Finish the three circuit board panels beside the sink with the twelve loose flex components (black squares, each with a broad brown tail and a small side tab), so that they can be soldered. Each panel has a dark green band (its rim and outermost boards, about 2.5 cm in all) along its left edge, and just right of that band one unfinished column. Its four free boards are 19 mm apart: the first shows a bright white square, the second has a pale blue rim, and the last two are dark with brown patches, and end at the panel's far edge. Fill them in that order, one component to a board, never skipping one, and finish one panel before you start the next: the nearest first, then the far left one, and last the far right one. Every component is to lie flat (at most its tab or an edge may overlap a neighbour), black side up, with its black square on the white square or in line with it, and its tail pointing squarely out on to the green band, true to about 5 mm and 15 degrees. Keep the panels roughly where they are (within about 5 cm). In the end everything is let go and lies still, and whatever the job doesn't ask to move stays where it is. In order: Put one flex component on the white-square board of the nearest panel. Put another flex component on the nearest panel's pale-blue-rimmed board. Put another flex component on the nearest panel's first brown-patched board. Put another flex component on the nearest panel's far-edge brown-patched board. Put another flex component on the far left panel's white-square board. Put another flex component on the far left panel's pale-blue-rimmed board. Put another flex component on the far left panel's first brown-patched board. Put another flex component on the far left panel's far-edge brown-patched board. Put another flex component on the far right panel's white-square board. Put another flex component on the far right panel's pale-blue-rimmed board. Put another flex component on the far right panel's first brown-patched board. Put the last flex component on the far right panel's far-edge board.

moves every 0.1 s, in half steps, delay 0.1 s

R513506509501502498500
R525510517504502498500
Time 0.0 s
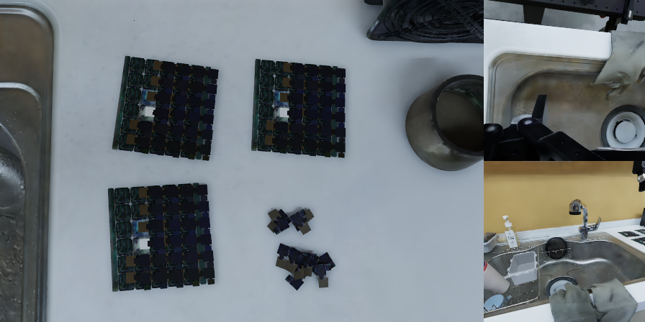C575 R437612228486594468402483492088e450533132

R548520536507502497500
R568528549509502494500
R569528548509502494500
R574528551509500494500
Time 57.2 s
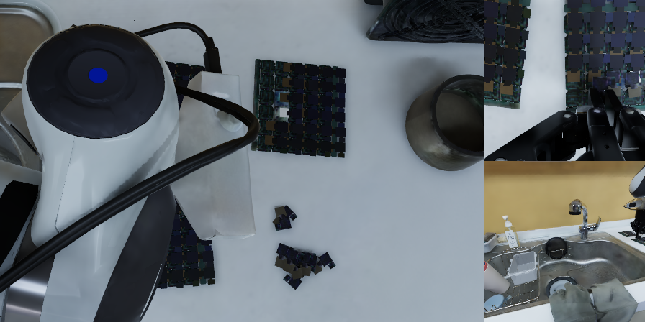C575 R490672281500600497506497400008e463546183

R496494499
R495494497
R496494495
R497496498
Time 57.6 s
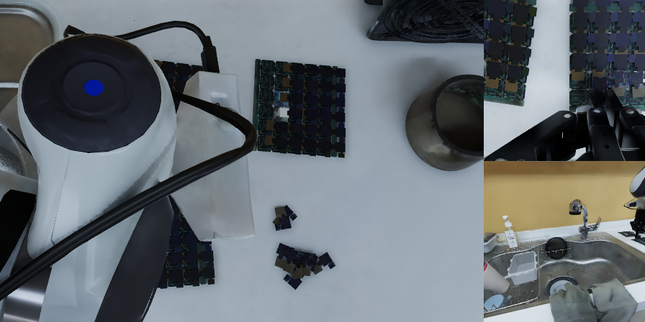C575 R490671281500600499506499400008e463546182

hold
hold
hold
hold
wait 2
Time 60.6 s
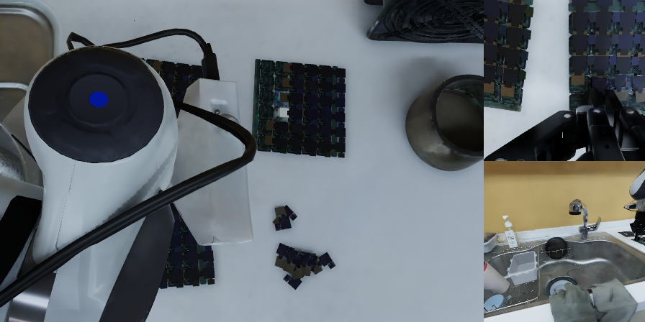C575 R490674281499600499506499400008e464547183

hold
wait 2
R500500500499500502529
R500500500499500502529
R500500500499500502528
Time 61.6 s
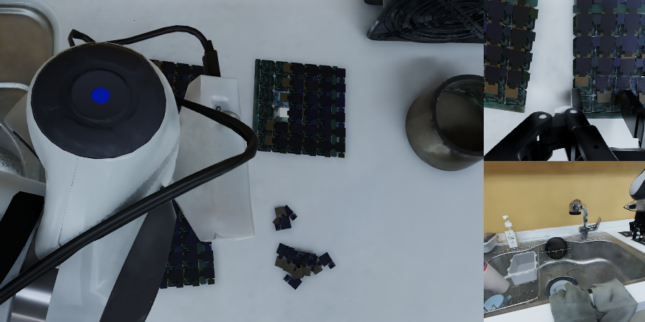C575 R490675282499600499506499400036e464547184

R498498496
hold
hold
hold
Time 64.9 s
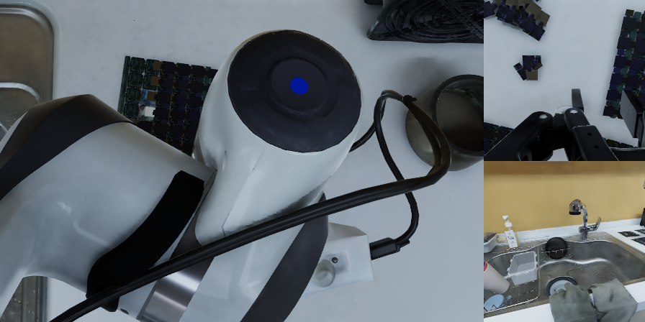C575 R516667282499600500401499487036e466549186

R533504506500558500500
R534504504500558500500
R534504504500560500500
R534504504500560500500
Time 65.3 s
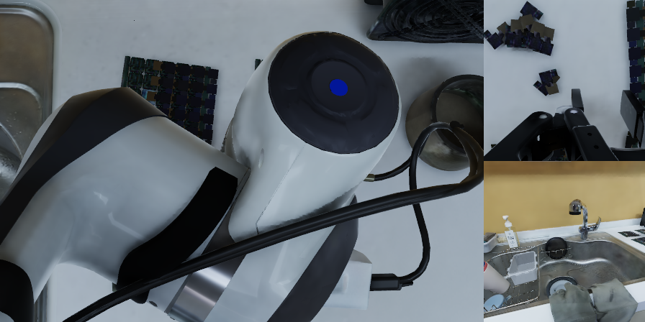C575 R521667283499600501401499515036e467551188

R534504504500560500500
R534504504499558502500
R534506504499558502500
R534506504499558502500
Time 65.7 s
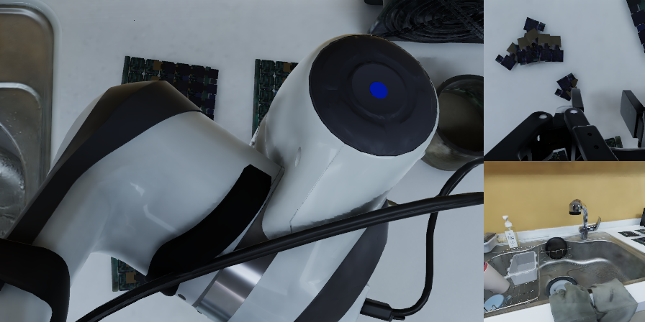C575 R526667283499600501409499542036e468552190

R535506505498560499500
R534506504498556499500
R524506504498544499500
R519508504500540500500
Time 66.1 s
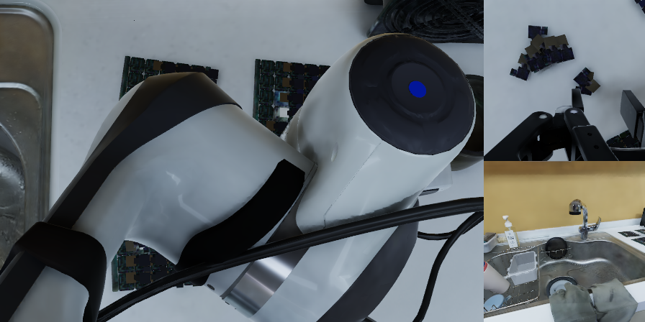C575 R531667283500600501423499564036e469554191

R518510502500540500500
R517512500500540500500
R517516500499542502500
R514520500499544502500
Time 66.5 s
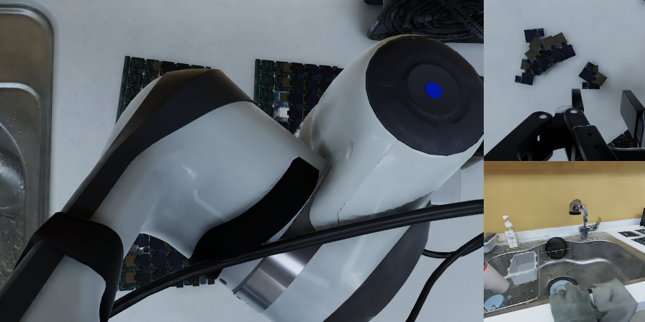C575 R533668283500600502435499576036e469555193

R512520501498540499500
R509516501498528499500
R506510502498518499500
R504506501500512500500
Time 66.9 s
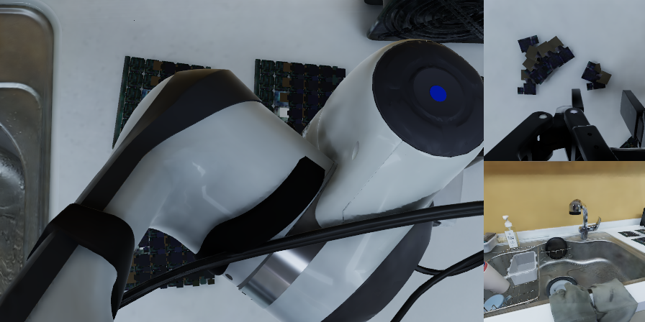C575 R534670283500600501446499584036e469556194

R506504499500510500500
R506504499500508500500
R506504499500508500500
R503504499
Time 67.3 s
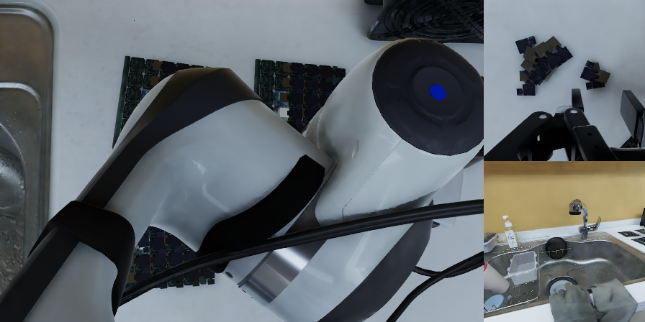C575 R534670284500600501448499586036e469557194

R503504499
hold
hold
hold
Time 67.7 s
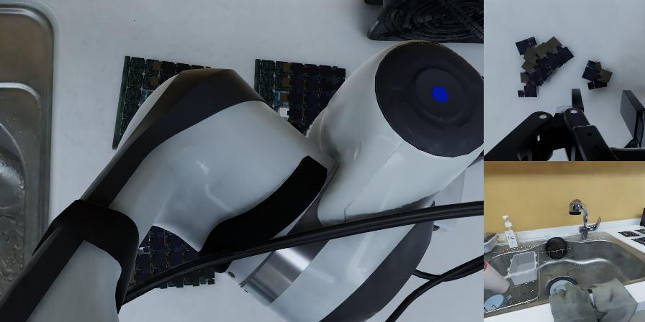C575 R535671283500600501450499587036e469557195

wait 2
R494502498500512500500
R486506495500524500500
R477508491500532500500
R469512486500534500500
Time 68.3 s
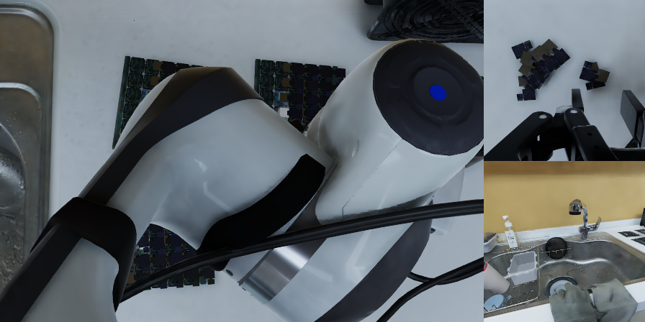C575 R534671284500600501458499591036e468557195

R473510483500526500500
R475510483501528498500
R480508484503532499500
R486506485504526498500
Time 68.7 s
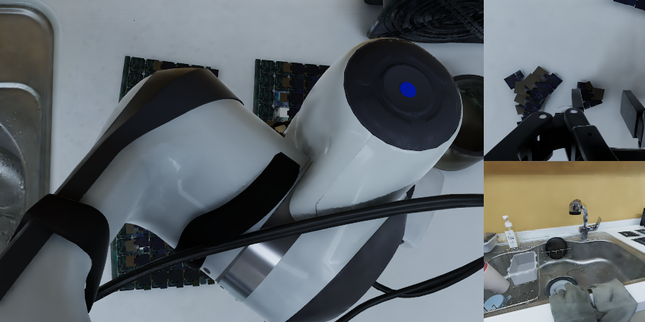C575 R530673283500600499473501596036e466557195

R491506489504516498500
R494508491504508498500
R496510492
R497510493
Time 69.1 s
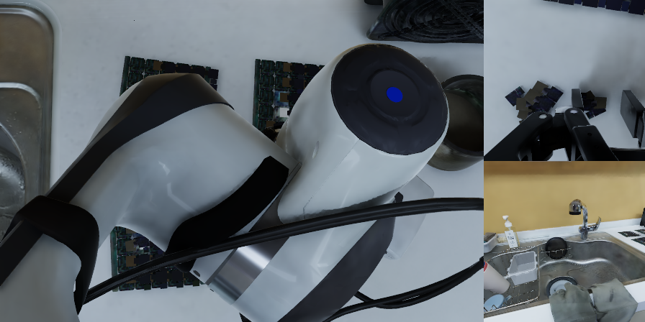C575 R530674282500600499479501598036e465557196

R497510493
R497510493
R498510496
R498510496
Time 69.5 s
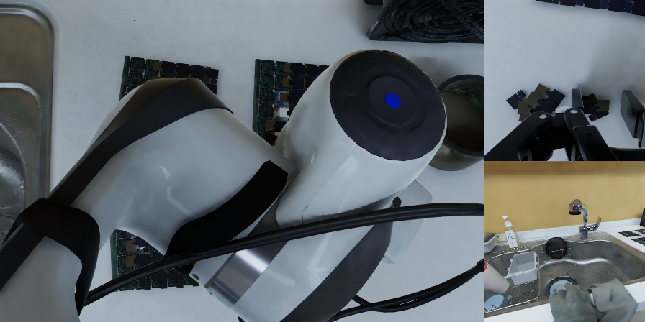C575 R530675282500600499480501598036e465557196

R497510498
R498508499
R498508499
R498506499
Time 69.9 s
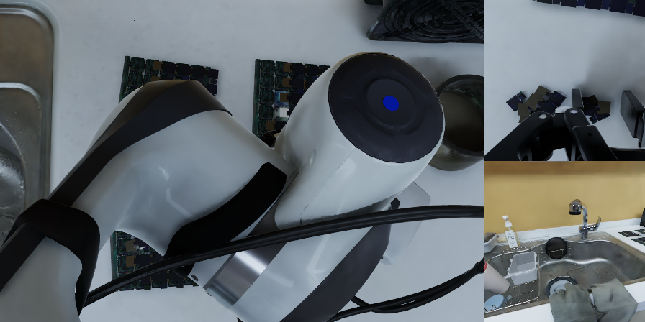C575 R529675282500600499480501598036e465557196

R499506497
R498506496
R495502497
R495500497
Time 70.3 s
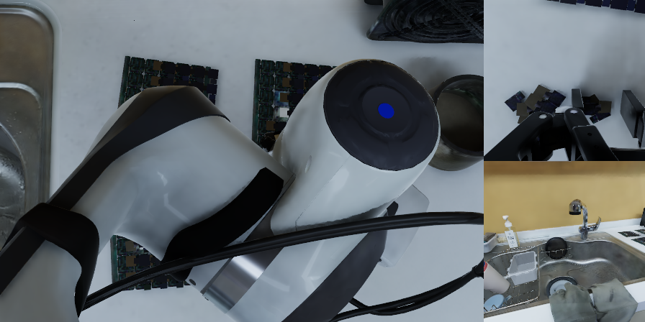C575 R530676282501600500480500598036e465557196

R495500497
R495500497
R495500497
R495500497
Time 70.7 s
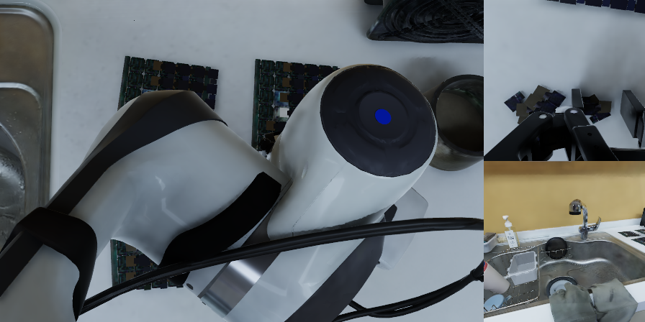C575 R530676282501600501480499598036e465556195

R495500497
hold
hold
hold
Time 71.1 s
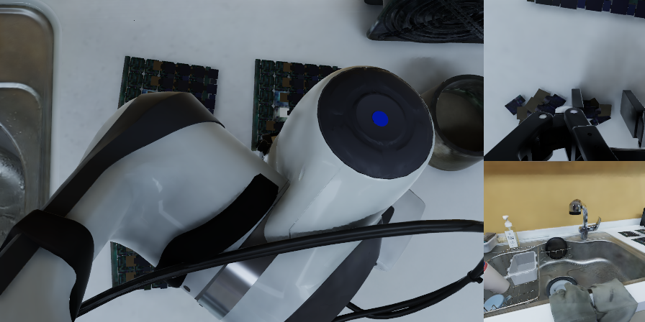C575 R529676281501600501480499598036e465556195

hold
hold
R501500498499500502465
R501500498499500502465
R501500498499500502468
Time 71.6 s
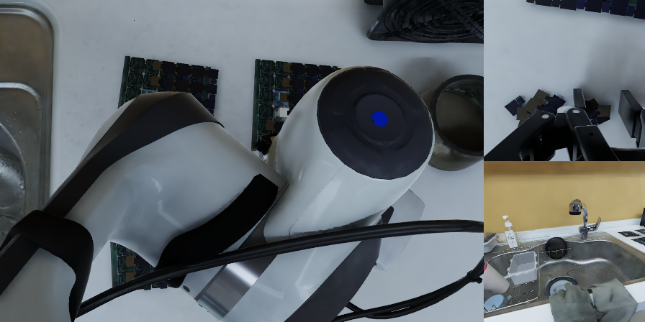C575 R529676282501600501480499598024e465556195

R505502496499500502478
R505502496499500502480
R505502496499500502480
R502502497500498500480
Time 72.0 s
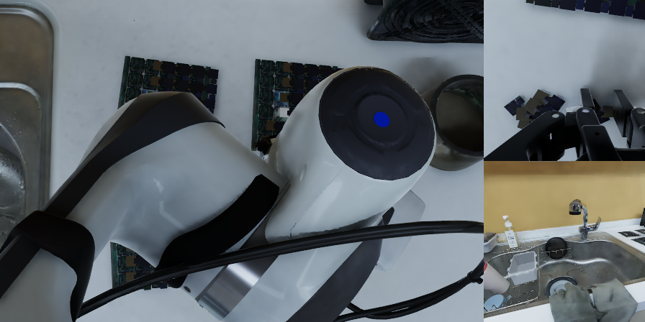C575 R529676281501600501480499598022e465556195

hold
hold
hold
hold
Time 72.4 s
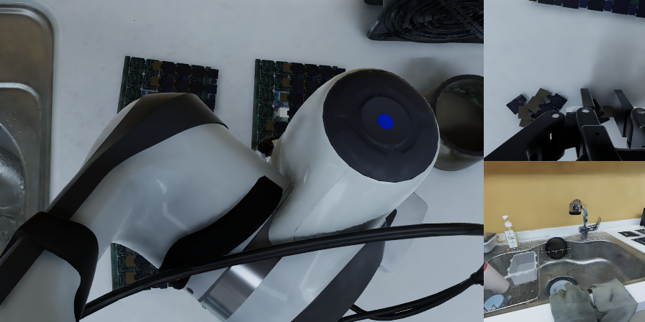C575 R529676281500600501479499598022e465556194

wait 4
R502496501
R505490503
R505478503
R505466503
R498454503500484500490
R492442504500468500490
R478446507500454500490
R465454508499448497490
R454464507499446497490
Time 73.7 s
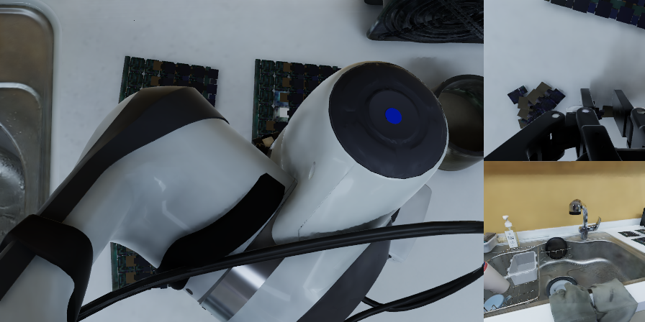C575 R526672282499600502461498592022e465554193

R446474504498444496490
R444476503501444496490
R446476501501444496490
R447476502502444494490
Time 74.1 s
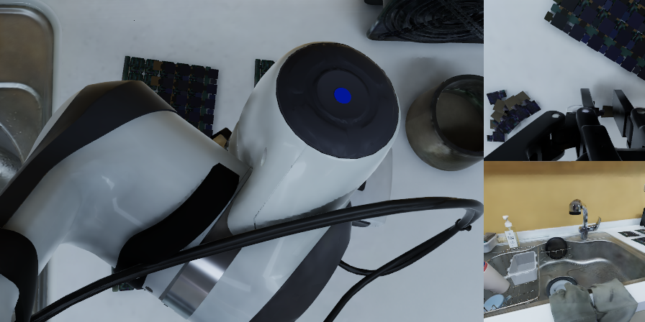C575 R517671283497600500437498578022e463552191

R449476504503442492490
R448476505503442492490
R448476508506442492490
R449478511506444492490
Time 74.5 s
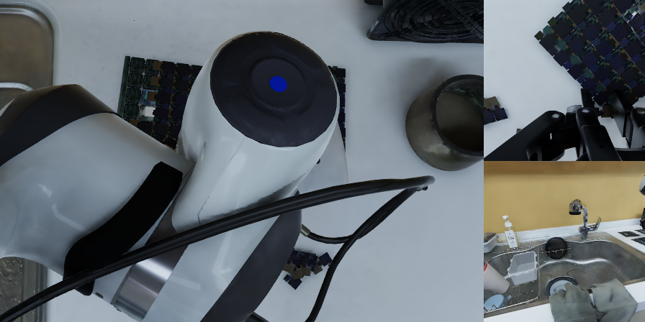C575 R507671282496600499417497556022e462550189

R450478512506444492490
R452478510506444492490
R456478511507446493490
R470478511507458493490
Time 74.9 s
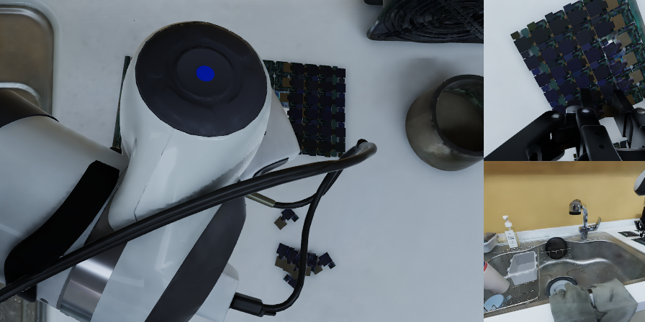C575 R498671283496600498405496531022e460549187

R478480511507462493490
R483482510506464492490
R486482513507464490490
R494482513507474490490
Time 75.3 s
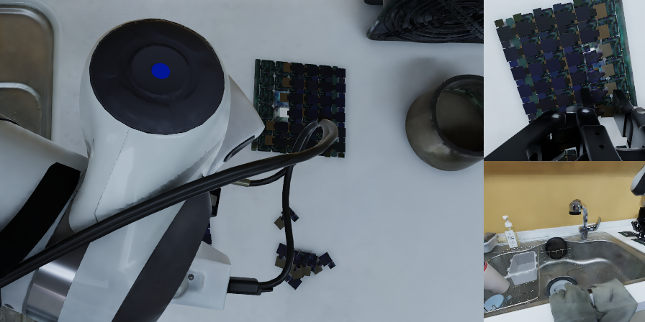C575 R493671283495600498401496513022e459548186

R496486512507474493490
R499490512507470493490
R499492512507466493490
R504494512507474493490
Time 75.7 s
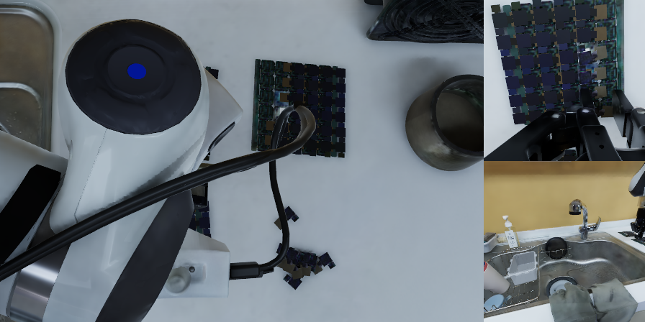C575 R491672282495600498400495499022e459548186

R508494513506484492490
R513492514506492492490
R513488516506496492490
R515488517507496493490
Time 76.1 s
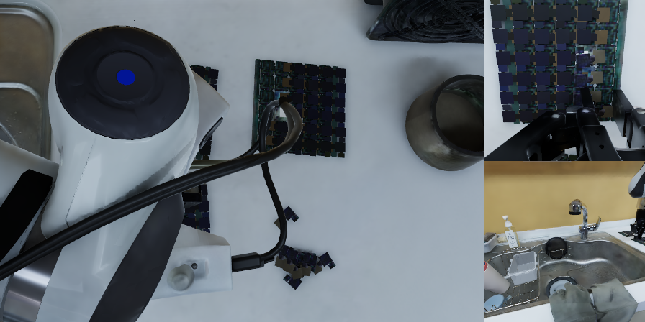C575 R490673282495600497400495493022e459548186

R515486517507498493490
R515486517507498493490
R515486517507498493490
R510488514505498493490
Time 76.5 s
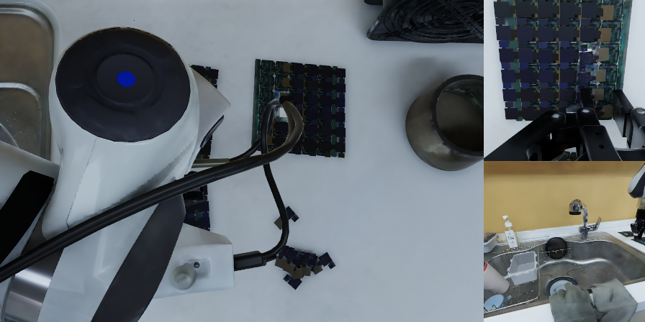C575 R491673283497600499400497492022e459548186

R506490509
R502492504
R501494503
R502496501
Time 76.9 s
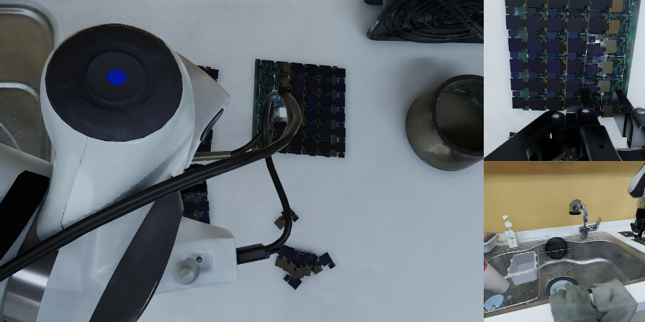C575 R492672284499600500400499490022e459547186

hold
hold
hold
hold
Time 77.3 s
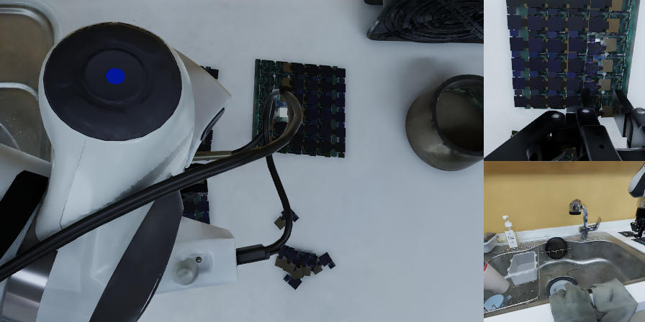C575 R492671284499600501400499491022e459547185

R497508501
R496512502
R496516502
R499518502
R500520500
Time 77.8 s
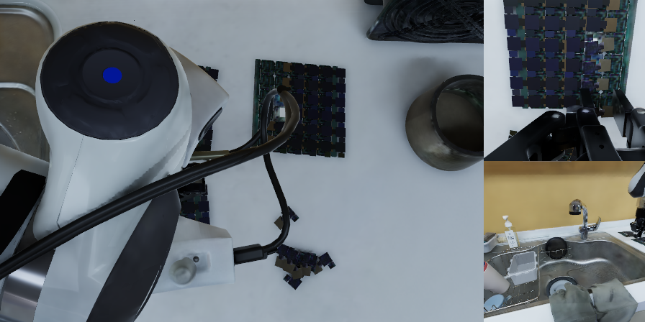C575 R491672284499600500400499491022e459547186

R502520501
R501518503
R501516503
R501514503
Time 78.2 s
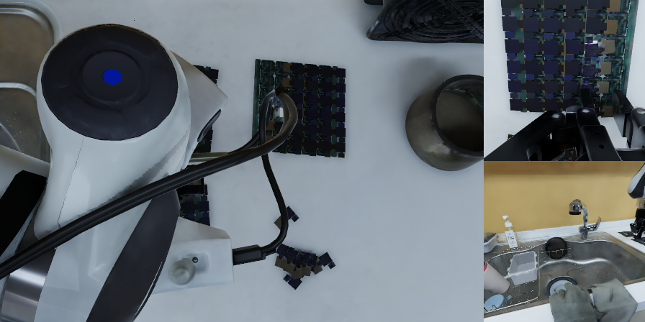C575 R491673284499600500400499491022e459548186

R502514504
R502512504
R502512504
R501510503
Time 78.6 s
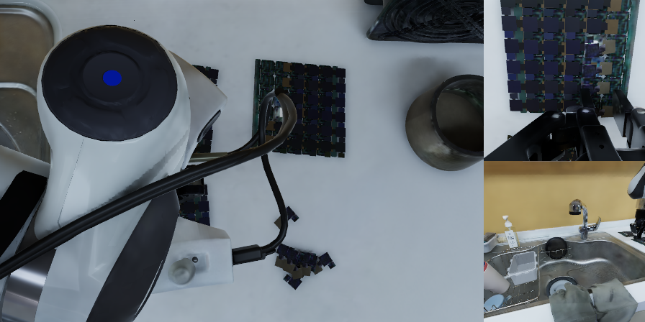C575 R491673284499600500400499491022e459548186

R501508503
R499504502
hold
hold
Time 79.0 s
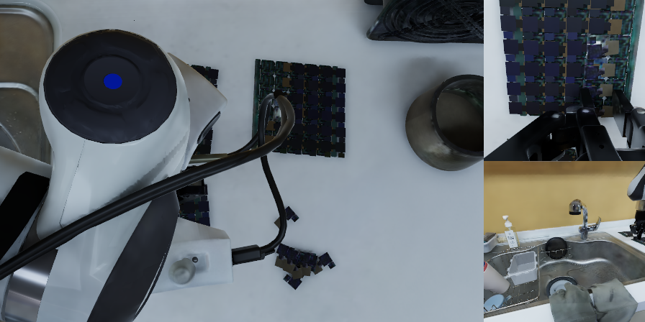C575 R491675284499600500400499491022e459548187

hold
hold
R499498502500500500514
R499498502500500500510
R499498502500500500510
